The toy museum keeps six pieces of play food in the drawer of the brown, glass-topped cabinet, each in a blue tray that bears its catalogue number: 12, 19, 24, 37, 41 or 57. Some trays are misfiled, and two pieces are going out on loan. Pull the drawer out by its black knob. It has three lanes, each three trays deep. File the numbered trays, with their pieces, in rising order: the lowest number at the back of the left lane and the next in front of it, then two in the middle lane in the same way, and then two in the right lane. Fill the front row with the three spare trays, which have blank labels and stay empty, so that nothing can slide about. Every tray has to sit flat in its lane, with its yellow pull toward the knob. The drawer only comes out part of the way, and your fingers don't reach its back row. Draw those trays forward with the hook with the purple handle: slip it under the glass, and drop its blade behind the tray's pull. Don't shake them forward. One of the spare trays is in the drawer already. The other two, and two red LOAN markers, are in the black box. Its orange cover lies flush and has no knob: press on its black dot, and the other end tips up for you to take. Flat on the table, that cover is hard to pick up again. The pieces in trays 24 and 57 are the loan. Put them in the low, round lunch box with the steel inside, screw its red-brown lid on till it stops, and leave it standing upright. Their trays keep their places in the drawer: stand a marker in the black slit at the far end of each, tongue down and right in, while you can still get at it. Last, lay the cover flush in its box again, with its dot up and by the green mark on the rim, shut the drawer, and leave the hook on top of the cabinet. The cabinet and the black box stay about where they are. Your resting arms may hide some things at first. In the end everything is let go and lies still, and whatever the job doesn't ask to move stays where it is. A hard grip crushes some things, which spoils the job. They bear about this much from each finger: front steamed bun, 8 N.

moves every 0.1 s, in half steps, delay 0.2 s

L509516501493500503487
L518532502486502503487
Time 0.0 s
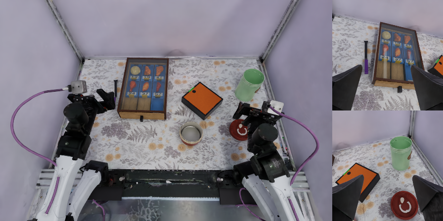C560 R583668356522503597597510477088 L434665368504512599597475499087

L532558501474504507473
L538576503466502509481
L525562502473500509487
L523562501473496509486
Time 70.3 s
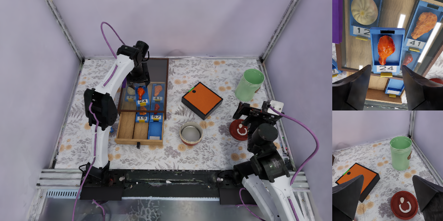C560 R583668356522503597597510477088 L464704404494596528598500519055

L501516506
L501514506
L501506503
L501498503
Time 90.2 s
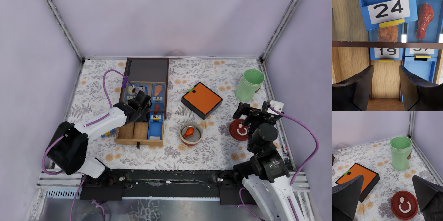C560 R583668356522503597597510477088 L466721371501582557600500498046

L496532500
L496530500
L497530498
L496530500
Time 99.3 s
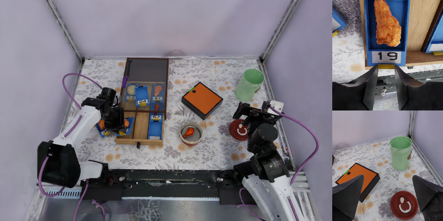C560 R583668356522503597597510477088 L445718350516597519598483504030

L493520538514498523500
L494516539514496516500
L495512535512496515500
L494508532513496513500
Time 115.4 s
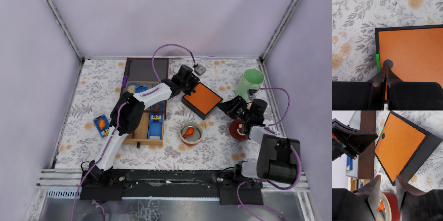C560 R564712383454534582560580500028 L536723414560559553566500425000

R490528489481510549500 L503518502
R489524491482510550500 L500520500
R489520491483510549500 L498526499
R486516496488508542500 L496526495
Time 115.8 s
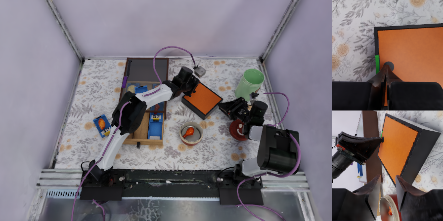C560 R565715384455532583542590488028 L536725414561559553566500425000

R484512499491504532500 L494528494
R483510501494502525500 L492528490
R482508503497500517500 L492526490
R482510503498498511500 L492526490
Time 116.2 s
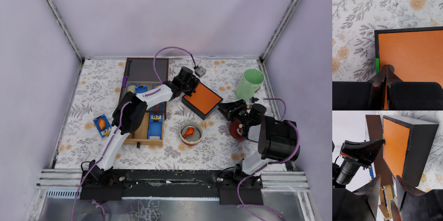C560 R565717385454529584525595480028 L537725415562557554566501425000

R478512505498498506500 L492526490
R481510504 L492524490
R486508503 L492522490495498504500
R493506503 L492518490495498504500
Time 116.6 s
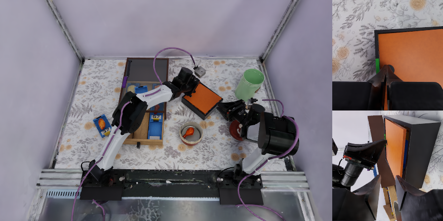C560 R563718386453528584519596479028 L537726415562557554566501425000

R493506503 L495512492
R493508503 L495512492
R493508503 L495512492
R493508500 L494512491495500504500
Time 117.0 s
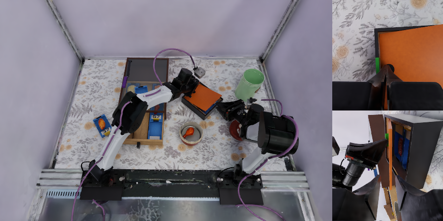C560 R563718386453527584519596479028 L537727415562557555566501425000

R497502501 L494512491493500503500
L495512492
L496510491
L495510492
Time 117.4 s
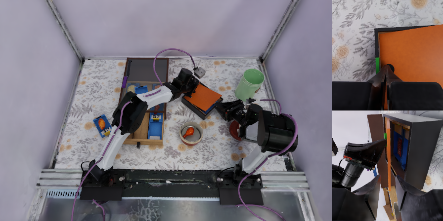C560 R562719386453528584519596479028 L537727415561557555566501425000

L495510492
L495510492
L495510492
L496508495
R496504502 L496506495
R493506507 L496508495
R492506509 L496508495
R493506515 L496508495
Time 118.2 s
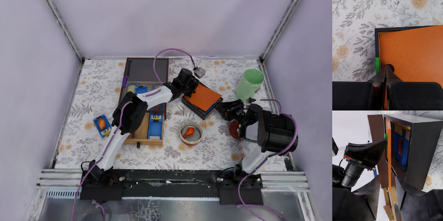C560 R562719387453527584519596479028 L537727415561557555567501425000

R494500520 L496508495
R495498523 L496506495
R495498523 L496506495
R495498523 L496508495
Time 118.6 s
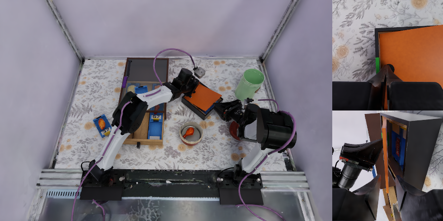C560 R560721387452529583519596478028 L537727415561557555567501425000

R495498523 L496508495
R495498523 L496506495
R495498523 L496506495
R495498523 L496506495
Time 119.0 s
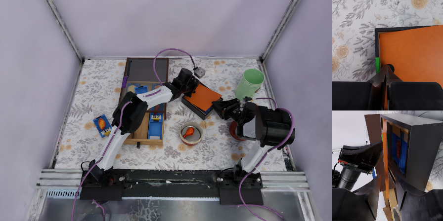C560 R559721390452529583519596478028 L537727415561557555567501425000

R493500522 L496506495
R493500522 L496506495
R494500520 L496506495
R498496518 L496506495
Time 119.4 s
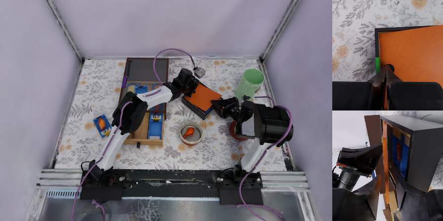C560 R557722392452529583519596478028 L537727415561557555567501425000

R501494513 L496508495
R504494509 L496508495
R502494508 L496506495
R502496508 L496508495
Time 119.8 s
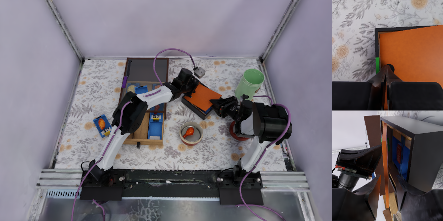C560 R557723393452529583519596478028 L537727415561557555567501425000

R501496506 L496506495
R502498504 L496506495
L496508495
L496508495
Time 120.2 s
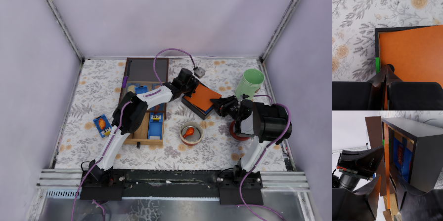C560 R557722394452528583519596479028 L537727415561557555567501425000

R500500500500498500472 L496506495
R500500500500500500472 L496506495
R500500500500500500483 L496506495
L496508495
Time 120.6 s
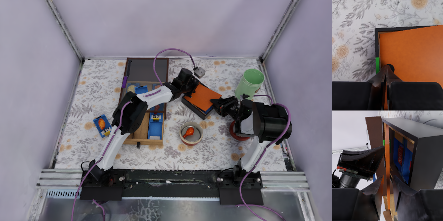C560 R557722394452528584519596479012 L537727415561557555567501425000

L496508495
L499506494
L498508496
L496506495
L496506495
L496508495
L498506496
L498506496
L496506495
L496506495
L496486495
L498466496
L494438494
L494408494
L499392497
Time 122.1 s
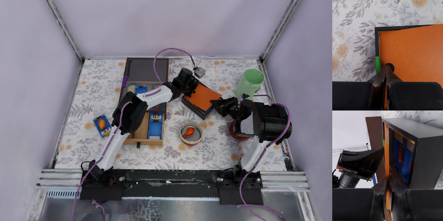C560 R557722394452528584519596479005 L536727415560559554567500426000

R503490499 L482382491507496493500
R505482496 L467372489515490488500
R506472494 L453362485520486484500
R506472494 L475362506524488480500
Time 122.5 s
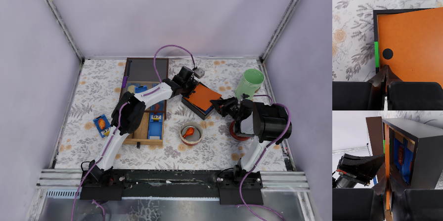C560 R557722394452528584519596479005 L531727409554570548568499426000

R506456494 L476366516528484478500
R506444494 L466382516530482479500
R506430494 L444398503526478481500
R503434495 L463390517530482479500
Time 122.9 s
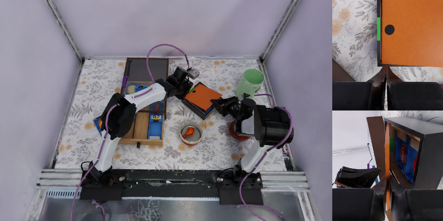C560 R557719394453529583518596477005 L522721401549572548571498430000

R495436504503494499496 L471376527535480475500
R485442509500492500496 L467374529538478474500
R479436515499490502496 L449386517534476476500
R482442510502490501496 L462390526534480476500
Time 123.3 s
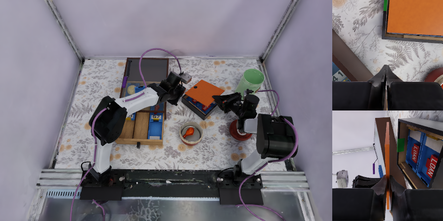C560 R558710394454528584519596479005 L512720393544575550576499435000

R461458520502486501496 L462386530534478476500
R444478533501482503496 L460392527533478478500
R430488548502478504496 L445400515532476480500
R443496542501482503496 L457402523532478480500
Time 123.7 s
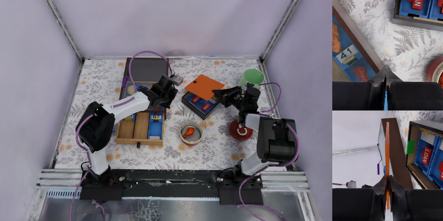C560 R556703398451527583518596479005 L502716388539575554581500441000

R448498541502484504496 L454404521529478480500
R447488547505484503496 L452408517528478482500
R435484558507480504496 L436416504524476484500
R445486546508482503496 L450420511526478485500
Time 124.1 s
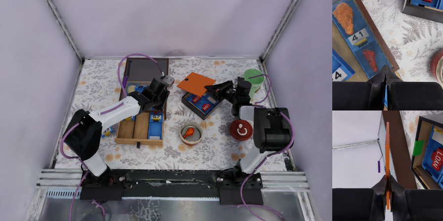C560 R547705406444528578518596478005 L493712383535574558585501448000

R444486540507482504496 L449418513526478485500
R443488542507482504496 L446422511526478485500
R431488553507478504496 L431426501522474488500
R439488540507480504496 L445426508525478487500
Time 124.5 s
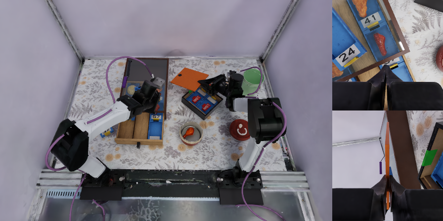C560 R539705414439526575518596481005 L483709378529574561589501455000

R440490535504480505496 L447426509525478487500
R440492535504478505496 L443432504524478489500
R431492549504476505496 L430436498521476489500
R442494536502478504496 L445436505523478491500
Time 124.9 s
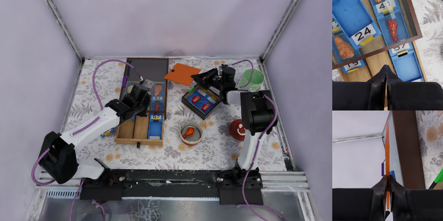C560 R531705423434524571517597484005 L472706372524574563593502463000

R440496531500478504496 L445434505523478491500
R439496533500478504496 L441440503521478492500
R432494544501476506496 L428442495520476491500
R440496531501480503496 L440442502521480492500
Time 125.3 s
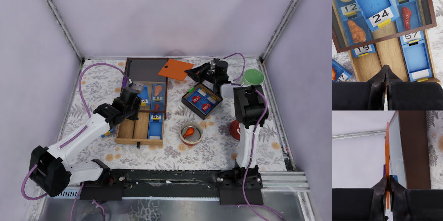C560 R523705432428521566516598486005 L462703367518575564596502471000

R441500526498478503496 L441442500521480492500
R440500528498478503496 L439446499520480494500
R433496543501476506496 L427448492520478494500
R444500529500480504496 L443448500520482494500
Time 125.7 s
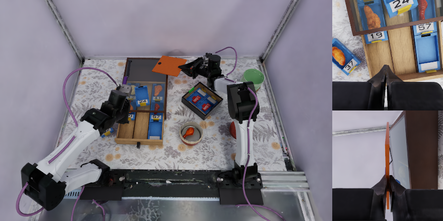C560 R514705440423519561515598488005 L452700361512575565598502480000

R455514512496482502496 L443448497520484494500
R468526501496484500496 L442450494519486496500
R471528505499486502496 L431450490518484497500
R477522502500488500496 L447450497521490497500
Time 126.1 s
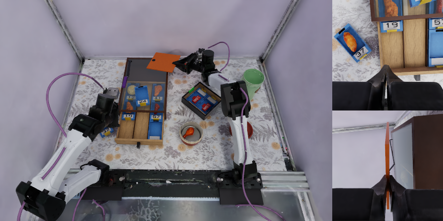C560 R507707447419517557514598489005 L441698355505576565600501491000

R482522495500488500496 L448452496520492498500
R484518488502490501496 L444452495517492499500
R486512489504490500496 L436448493519490500500
R488506490506490502496 L453448503521496501500
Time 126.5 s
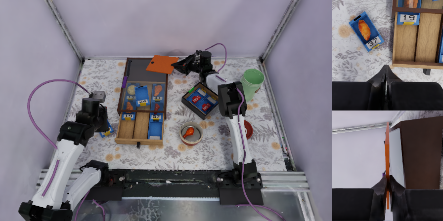C560 R506713449418519555514598487005 L430696349498576564600501502000

R488500490506490502496 L463442510525502502500
R489500488504492500496 L469436516527504503500
R489498488504492500496 L471434524528504504500
R489506488504492500514 L481434533532506506500
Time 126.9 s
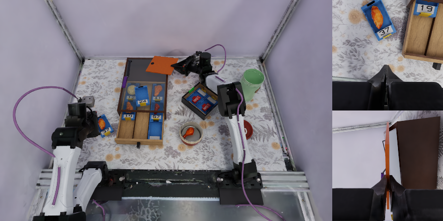C560 R505714449418518554514598488005 L422697342493580560599500511000

R489514488504492500510 L492436540533510507500
R489522488503492499523 L494436543533508507500
R490526489503494499513 L493438545533508507500
R492524490503494499510 L492438547533506507500
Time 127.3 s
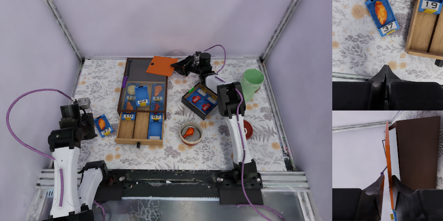C560 R505715449418518554513598488017 L420697340494580559599499512000

R494514491504494500500 L492438547532504509500
R494514491504494500513 L490442546532504509500
R494514491504494500513 L492452542529502506500
R494518491503494499509 L492468535523500505500
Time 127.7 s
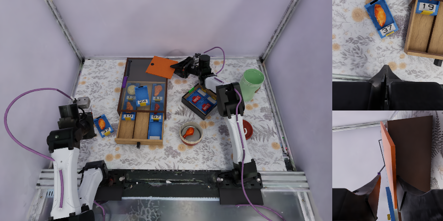C560 R505719448417518553513598488030 L420694341495578562599499510000

R494518491 L495478527515500502500
R494514491 L496484521511500502500
R494508491 L496490514506500502500
R495504492 L497496508
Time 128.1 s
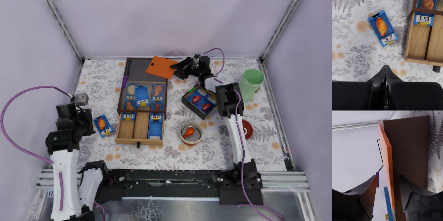C560 R505720448417518553513598488040 L419690345494572569600500509000

R494502494
R494502494
R496504495 L501504498
R497502498 L501504498
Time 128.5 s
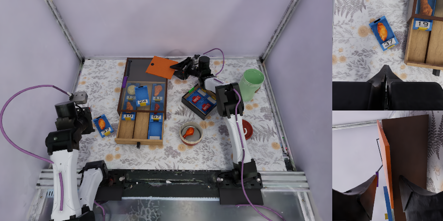C560 R504721448416517552513598488040 L419688346493570571600501509000

L501502498
hold
hold
L502502497
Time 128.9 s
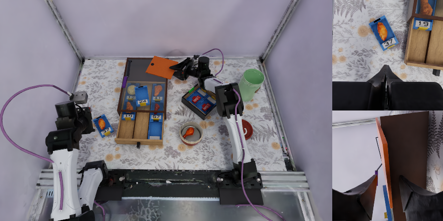C560 R504721447416517551513598488040 L419689346493571570600501509000

L500502496
L500502496
L499502497
L500502496
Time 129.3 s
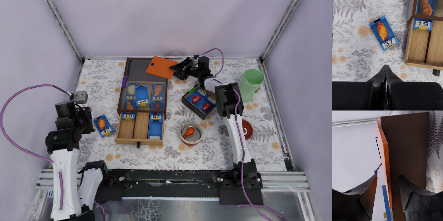C560 R504721447416517551514598489040 L419689346493571570600501509000

L499502497
L499502497
L499502497
L499502497
L499502497
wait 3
R511502493
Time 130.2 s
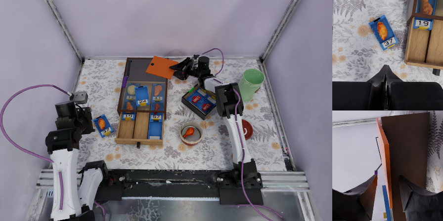C560 R504721447416517551514598490040 L419689346493571570600501509000

R522502488
R534504479
R546504472
R550488470
R558472472
R555470473
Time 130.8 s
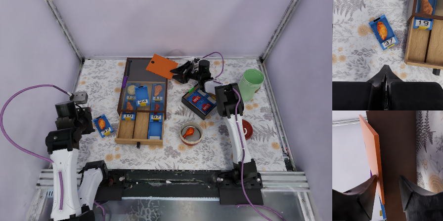C560 R506726444416519550514598487041 L419689346493571570600501509000

R548468473506500502500
R532462480508500503500
R518458486508500503500
R515444491506498502500
